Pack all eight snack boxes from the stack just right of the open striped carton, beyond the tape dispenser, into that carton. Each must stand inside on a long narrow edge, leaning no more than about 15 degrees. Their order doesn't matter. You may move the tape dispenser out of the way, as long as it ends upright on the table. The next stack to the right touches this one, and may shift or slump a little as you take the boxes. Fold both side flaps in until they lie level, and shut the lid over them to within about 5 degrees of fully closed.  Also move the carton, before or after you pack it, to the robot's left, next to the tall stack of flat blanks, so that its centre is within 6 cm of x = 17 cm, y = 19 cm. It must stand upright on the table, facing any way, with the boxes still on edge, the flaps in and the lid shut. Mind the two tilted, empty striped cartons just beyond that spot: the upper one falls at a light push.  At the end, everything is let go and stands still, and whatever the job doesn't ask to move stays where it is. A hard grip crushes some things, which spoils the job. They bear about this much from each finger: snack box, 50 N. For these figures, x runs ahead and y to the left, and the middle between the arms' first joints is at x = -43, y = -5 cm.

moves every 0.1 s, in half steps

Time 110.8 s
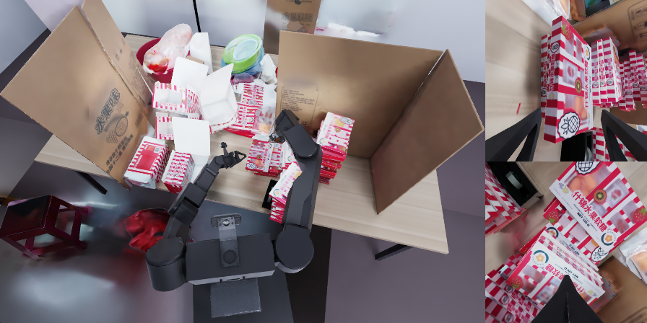C560 R547785442489599492444500583000e557708379 L495813437578544544554416489062e421776349

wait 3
L510526501
L520556500
L518574498498500504500
L510570497497500506500
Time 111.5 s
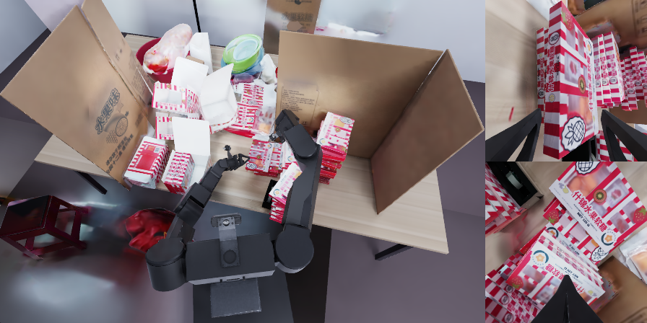C560 R547785442489599492444500583000e557708379 L501820436580540544550415486062e427776350

L508558501497500508500
L514536502497500508500
L525516497497500506500
L529500495
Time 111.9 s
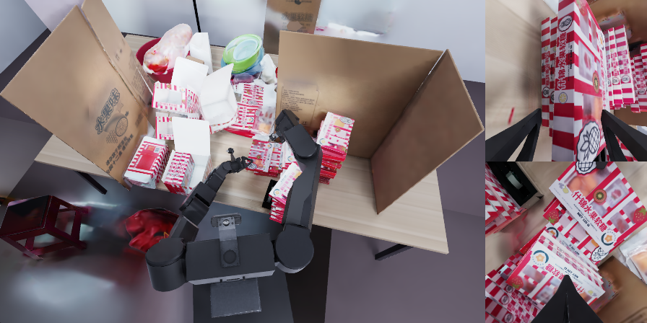C560 R547785442489599492444500583000e557708379 L505826436579542544552415488062e433774352

L533498492
L525496493
L517494494
L506480497504502502495
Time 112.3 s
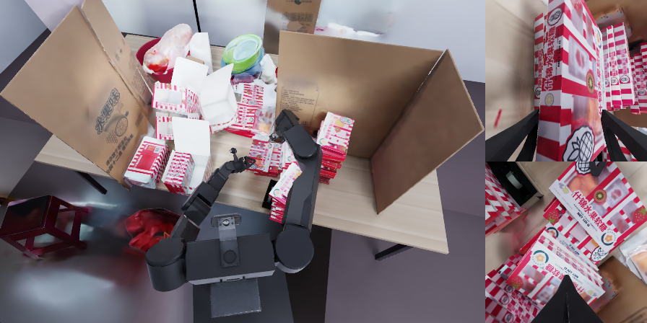C560 R547785442489599492444500583000e557708379 L508824436579543544553416489061e435774352

L506464497502502502495
L517442492506504501485
L513440493504502500485
L523432489506504501488
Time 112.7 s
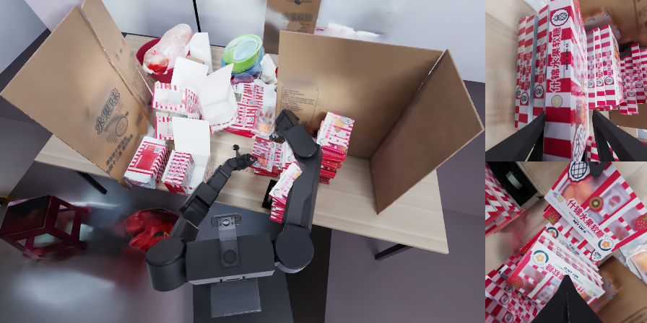C560 R547785442489599492444500583000e557708379 L513815435578544544553416489043e433775351

L536424486
L525450489506504499485
L511480491504504498485
L496508496500500502485e489492505
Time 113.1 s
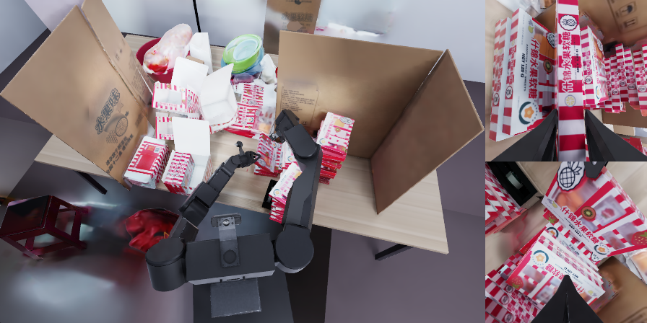C560 R547785442489599492444500583000e557708379 L517806434580542544551415488028e433775351

L494510497500500504485e487490507
L490512497503502508492
L485504506504500504485
L477490507502500504492
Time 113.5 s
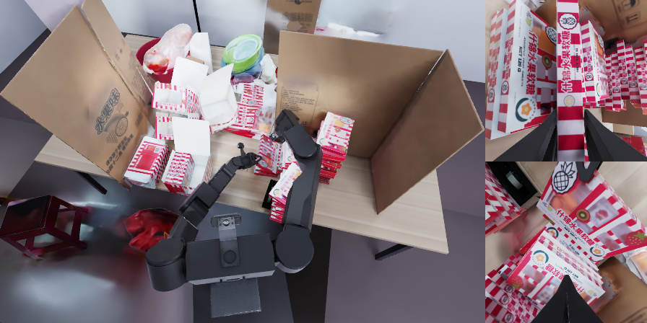C560 R547785442489599492444500583000e557708379 L519807432580543543552415488026e432775351

L469474511502498504492
L466458512504500502492
L470446515
L485454512506500499490
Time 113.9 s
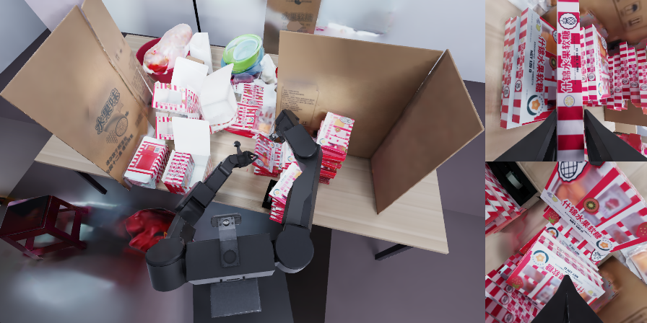C560 R547785442489599492444500583000e557708379 L513804433578545543554417489026e428774352

L497464510506500497490
L499480506e491488509
L497486506e491488507
L493488507
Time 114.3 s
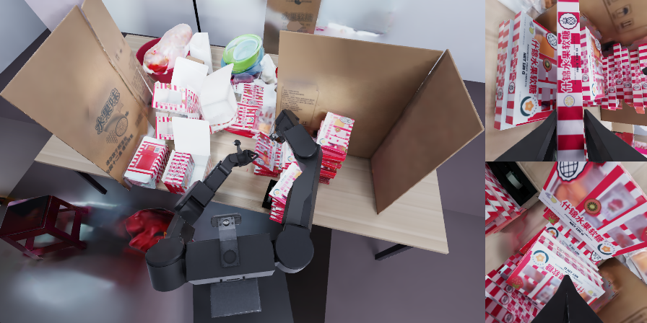C560 R547785442489599492444500583000e557708379 L514802433579544543553416488026e427773352

L493488507
L495488506
L500490502
hold
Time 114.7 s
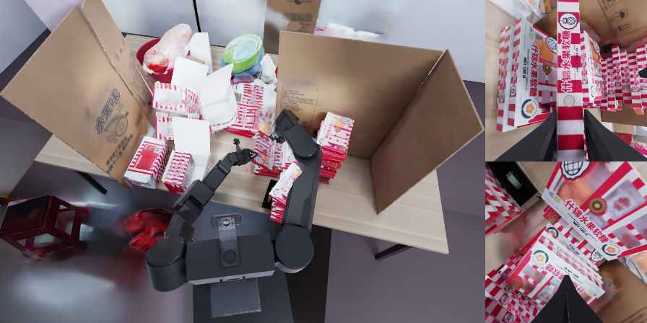C560 R547785442489599492444500583000e557708379 L513800434579543543553416487026e426773353

hold
hold
hold
R496516504505492494500 L475490487501498508490
R491534509507486489500 L453478471504498517490
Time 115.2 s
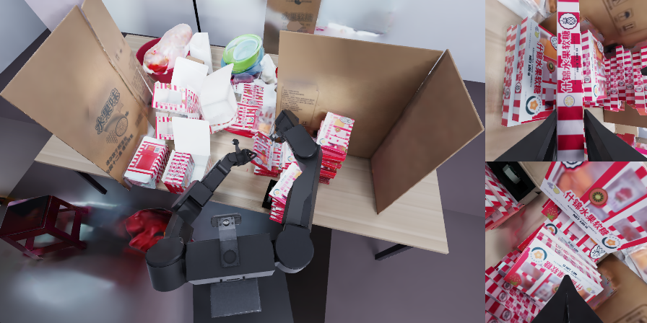C560 R548786443492600495442500582000e557708380 L510800433576548544557419489026e424772352

R479546504506480487500 L442464461510500519490
R478532502503486490500 L469478468507502511490
R466528502503484492500 L480480462505504509490
R462532512507478489500 L469484456502502514490
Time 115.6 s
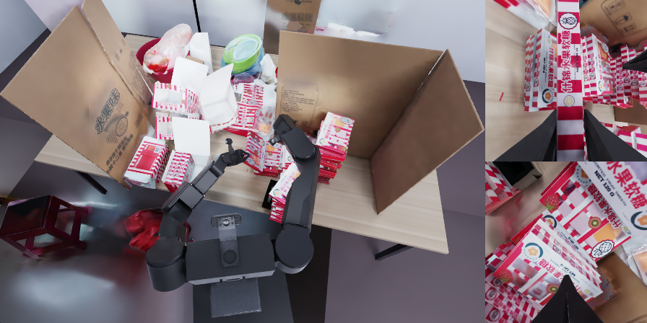C560 R549793445500600499436501577000e556712380 L501793428570553547566426486026e413771350

R461544508508476487500 L451478452506502519490
R466534500503484492500 L461490471505498513490
R468530500503484492500 L469486468505500511490
R468532513508480487500 L464482460504500517490
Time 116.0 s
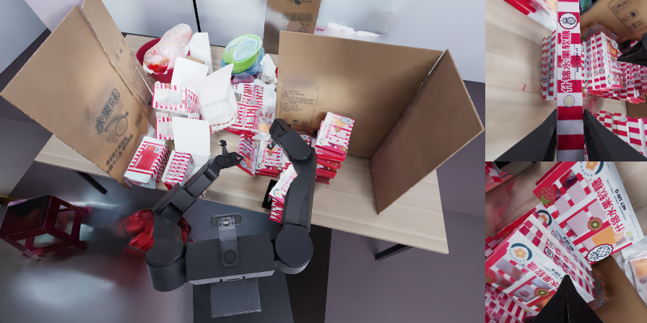C560 R547799447508600504429503570000e553716381 L491791421563560549574434486026e405770348

R461544510508476487500 L451472452506502519490
R464534500503484490500 L462480476507500513490e469498487
R478530502503486490500 L466472478509500511490e473496489
R481530512508480487500 L464472466505500513490
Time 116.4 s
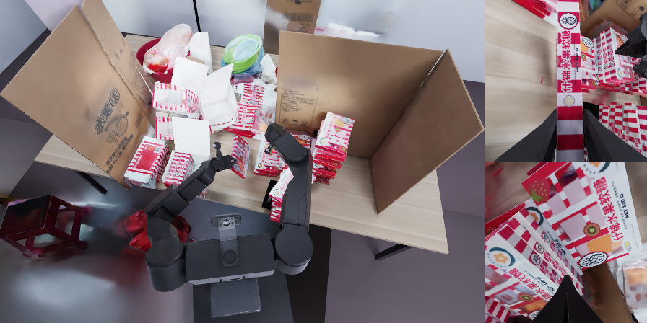C560 R544806449514599510422505562000e550720381 L483787415556565551580443485026e397768346

R471544509508478485500 L449468456506500519490
R470536501503486488500 L460478479507498513490
R475530505505488489500 L468472478509502511490
R484526518511484487500 L459474469506500517490
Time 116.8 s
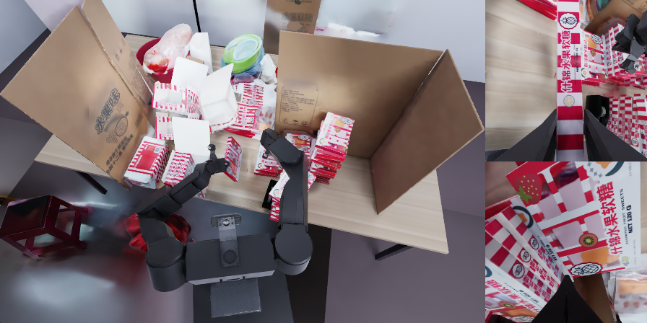C560 R541813450520597516416509553000e545725382 L474783409549569553586452484026e390763344

R480538516510480485500 L442466463508498521490
R479532504503486488500 L460474481507498513490
R477530504503490490500 L468474476507502511490
R480528516509486489500e472534497 L459478467504500517490
